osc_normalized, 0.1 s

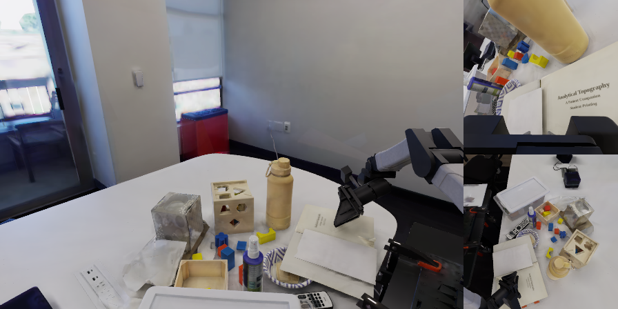R 383 -261 83, 64 61 -47, 16 -70 -70, 25. Camera 174 512 619, 60 -71 -37, -77 -63 -2

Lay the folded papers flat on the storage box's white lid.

[0.000, 0.000, 0.002, 0.000, 0.000, 0.000, 0.34]
